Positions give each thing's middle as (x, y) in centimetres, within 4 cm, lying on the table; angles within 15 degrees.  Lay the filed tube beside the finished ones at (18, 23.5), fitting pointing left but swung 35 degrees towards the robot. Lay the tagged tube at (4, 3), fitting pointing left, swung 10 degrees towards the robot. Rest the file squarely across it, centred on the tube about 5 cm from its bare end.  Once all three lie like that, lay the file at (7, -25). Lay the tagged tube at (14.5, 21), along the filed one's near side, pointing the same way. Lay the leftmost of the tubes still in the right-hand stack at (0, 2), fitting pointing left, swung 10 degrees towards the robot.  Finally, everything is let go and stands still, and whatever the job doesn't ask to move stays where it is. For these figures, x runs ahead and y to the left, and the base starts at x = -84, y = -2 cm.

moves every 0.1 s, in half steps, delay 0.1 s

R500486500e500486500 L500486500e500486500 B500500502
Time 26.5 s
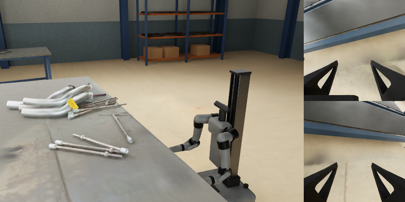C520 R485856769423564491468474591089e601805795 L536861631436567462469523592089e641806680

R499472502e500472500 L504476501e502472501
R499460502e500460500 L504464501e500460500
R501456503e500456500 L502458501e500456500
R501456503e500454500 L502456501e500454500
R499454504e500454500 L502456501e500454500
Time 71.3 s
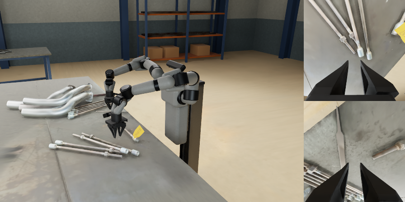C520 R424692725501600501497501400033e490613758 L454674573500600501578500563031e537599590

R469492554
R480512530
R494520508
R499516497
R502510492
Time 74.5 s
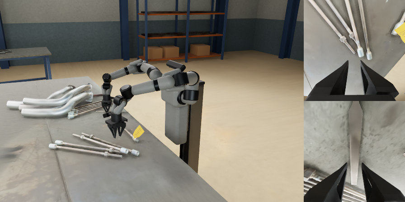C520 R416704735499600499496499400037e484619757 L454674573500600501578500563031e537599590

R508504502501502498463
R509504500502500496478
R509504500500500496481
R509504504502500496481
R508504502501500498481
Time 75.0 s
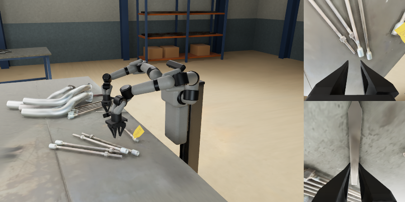C520 R416704734498600499495499400019e484619757 L454674573500600501578500563031e537599590

R505486503
R505470503
R504448502
R495426506
R490442506
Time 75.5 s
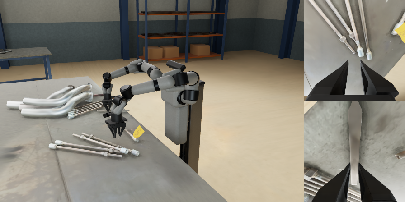C520 R419700733502600499496499400019e485618757 L454674573500600501578500563031e537599590

R487470507
R490484506
R490486506
R490486506
R490486506
R492486503
R492486503
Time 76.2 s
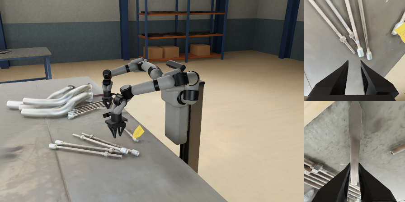C520 R418696734501600500495500400019e486616757 L454674573500600501578500563031e537599590

R493490501
R496492500
R498496499
R498496499
R499496497
R498496499
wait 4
R503498495499508497490
R507498490499518497490
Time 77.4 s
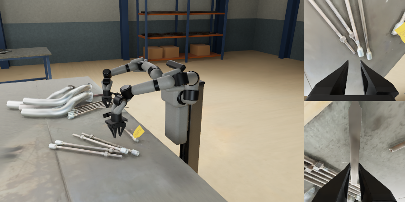C520 R417695734500600500495500400019e487615757 L454674573500600501578500563031e537599590

R511500483499536497490
R523506485501546494490
R527506478499552493490
R525502477500554496490
R529504479501556494490
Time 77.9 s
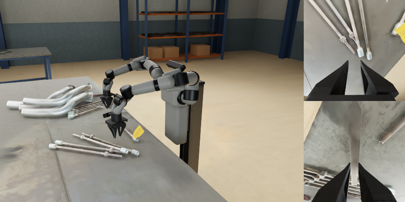C520 R418694729501600498459499409019e491612758 L454674573500600501578500563031e537599590

R530504477499556493490
R529504479496556494490
R530506477498556495490
R530506477498556495490
R530506472496556494490
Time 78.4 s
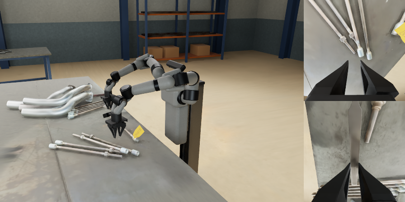C520 R422693723502600496420499440019e498608759 L454674573500600501578500563031e537599590

R528506476496556494490
R526506475496556496490
R528506471497556496490
R527508469497554496490
R529510465495552497490
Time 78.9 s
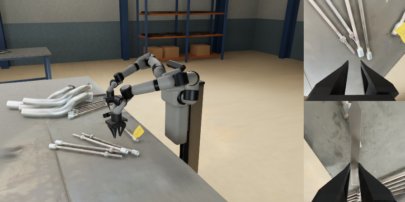C520 R427693718501600493401500489019e499608759 L454674573500600501578500563031e537599590

R528510467495554497490
R527508469497554496490
R527508469497552496490
R526506466498552499490
R521504470498554499490
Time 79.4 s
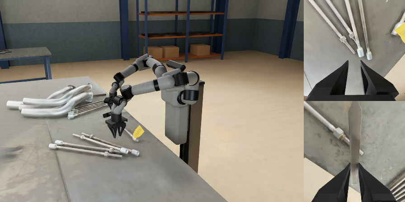C520 R432694710497599489407501538019e495609758 L454674573500600501578500563031e537599590

R519504476500554500490
R517502479500554500490
R523506480501554498490
R524510479500552500490
R517520484500538500490
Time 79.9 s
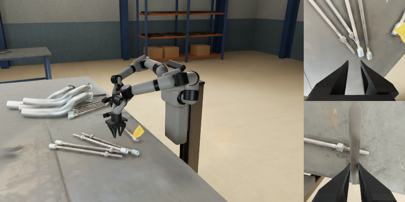C520 R436694703491599490436502577019e491610755 L454674573500600501578500563031e537599590

R501518489504530506490e511426425
R482506496505520512490e504442439
R481506502506506510490e496468462
R492506498
R509516504
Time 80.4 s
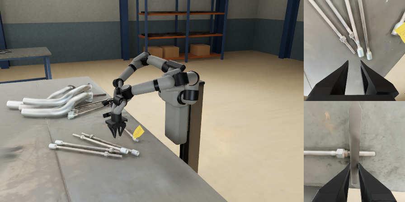C520 R436698700487599491450501587019e492602745 L454674573500600501578500563031e537599590

R510516512
R511514510
R509512509
R511512510
R511512510
R510512512
R506506505
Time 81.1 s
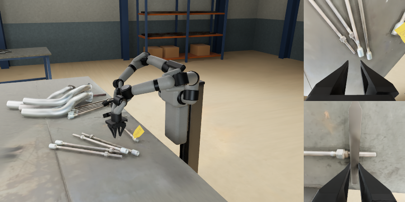C520 R436699700487599491450501587019e491602744 L454674573500600501578500563031e537599590

R504502502
hold
hold
hold
hold
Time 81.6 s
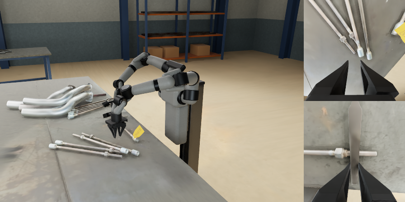C520 R437700701488599492450501586019e491602744 L454674573500600501578500563031e537599590

hold
R499498502500500500517
R499498502500500500517
R500498500500500500516
hold
R504482502
R505466503
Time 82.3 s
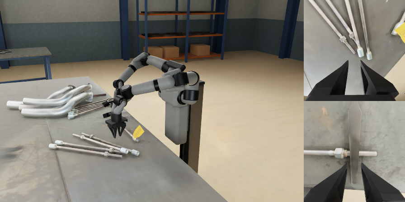C520 R437700701488599492450501586035e492601744 L454674573500600501578500563031e537599590

R509442504
R509426504e539472506
R506434501e535474502
R504450500
R504476500
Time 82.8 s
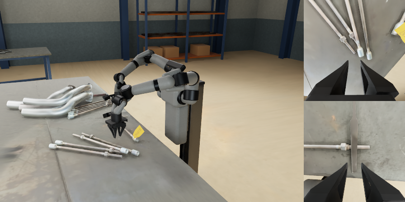C520 R438688702487599492450500587035e498598746 L454674573500600501578500563031e537599590

R504490502
R502494501
R502494501
R502494501
R502494501
R502494501
R500496500
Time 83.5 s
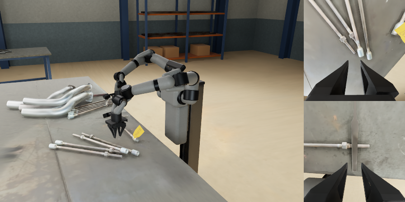C520 R439686702488599492450501586035e499597746 L454674573500600501578500563031e537599590

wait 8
R498512499
R498526499
R496546498
R499562497
R503558499
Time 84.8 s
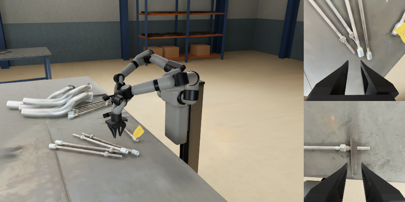C520 R437691702487599492450501587035e497598745 L454674573500600501578500563031e537599590

R503546499
R498530499
R499524502
R501516503
R501514503
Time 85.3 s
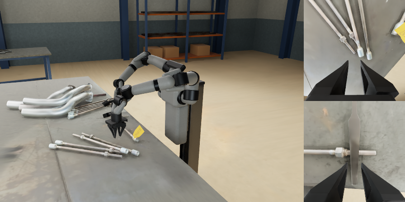C520 R437700701488599492450501587035e492600743 L454674573500600501578500563031e537599590

R502510501502500501465
R504506502502500501465
R504504502500500500480
R503504504500500500481
R504504504500500500481
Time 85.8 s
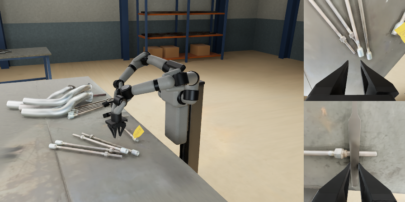C520 R436700701487599492450501587020e491601743 L454674573500600501578500563031e537599590

R505504503502500501481
R503490504
R505478503
R505458503
R501440498
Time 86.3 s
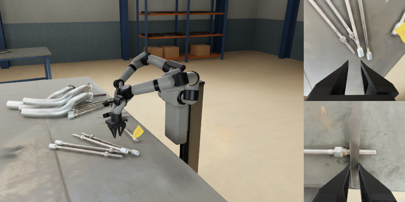C520 R437699702488599493450500587020e492600743 L454674573500600501578500563031e537599590

R497456496
R493474492
R494484490
R494486490
R494484490
R494484490
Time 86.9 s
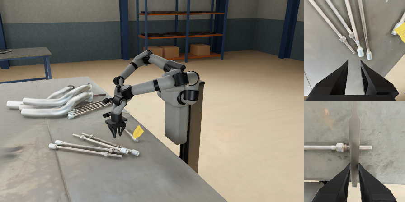C520 R438695703488599494451500587020e495599744 L454674573500600501578500563031e537599590

R496488494
R497492496
R499494497
R499494497
hold
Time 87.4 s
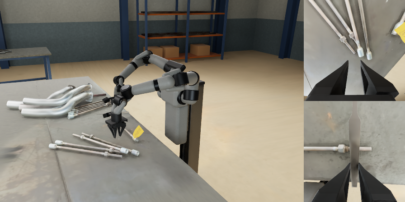C520 R437693702487599493450500587020e495599744 L454674573500600501578500563031e538599590

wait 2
R495498515499498497490 L499500520500502500507
R487498530502496496490 L500502540500502500507
R472500560504498493490 L500504576500504500500
R464502580505496489490 L499506600500506500500
R460506598506496487490 L498510624498510499500
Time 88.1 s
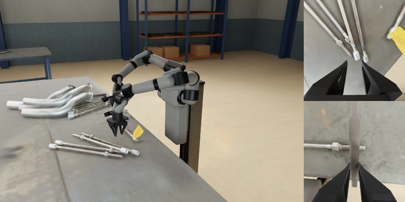C520 R434692709491599494447500585019e495599744 L455675582500600501578499563037e537598591

R460508601507496486490 L497512631498510499500
R465516588507498490490 L496510632500510500500
R471526571506496492490 L496508632499510502500e458508512
R487540534502496492490 L499510631500510500500e452516511
R492546512e475520501 L501518635501510498500
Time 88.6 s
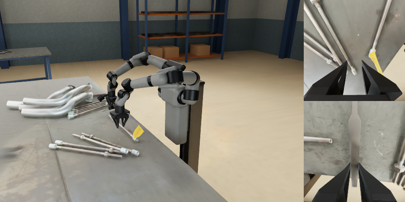C520 R426696729500600499444501583019e491601744 L454677613499600499582501557037e530598596

R501540498e482518504 L505524632502508496500
R503532504 L506522635502510496500
R503520508 L502518629501510498500
R498512504 L504522621501510498500
R499506502 L504532581501506498500
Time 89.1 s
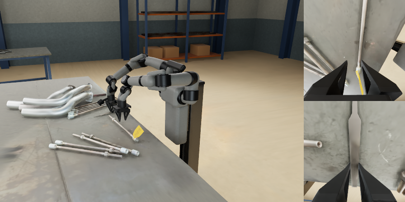C520 R426703730501600499443501582019e488605744 L455682644499600499586501551037e516604602

L505540543e476506530
L504530515e495488524
L496512503
L493498505
L499502506
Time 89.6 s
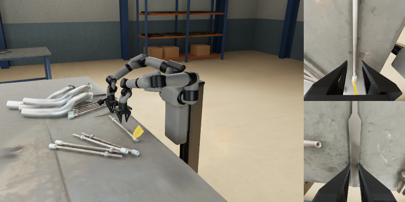C520 R425703730501600499443501582019e488605744 L455689652501600499586500550037e510607608

L499502506e504486511
L501500507e504484511
L501496503
L500496504
L500498504
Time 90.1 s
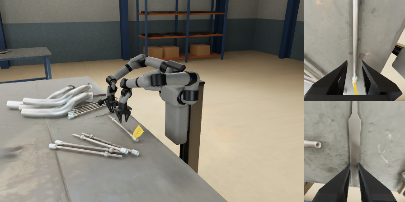C520 R425704730501600499443501582019e488605744 L455689652500600499587500550037e510605609

hold
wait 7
R499498502500500500517 L501518503502502501500
R499498502500500500517 L501538507
R499496502500500500516 L504556504
R502498501 L504562504
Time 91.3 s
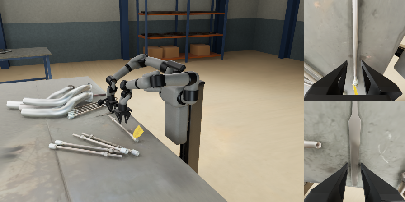C520 R425704730501600499443501582034e488605744 L455693653499600500587501549037e509607609

R500478500 L504546502
R500458500 L504532502
R493422501499500502500 L502516501
R487400504497498505500 L501510498
R441412515488492519491 L503506499501502498463
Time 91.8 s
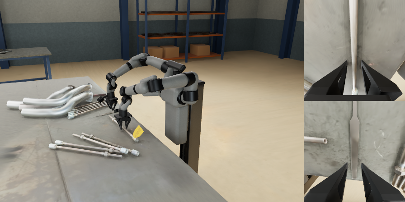C520 R425696730501600500442501582035e490603745 L455702654500600500587500549037e506613609

R400432521479486529491 L501504498501502498463
R383466533475484532495 L501504498500500500477
R385488534473484531500 L501502498498500499488
R395502530475484528500 L503502499498500499488e500494504
R405506529477486524500 L503502499500500500488
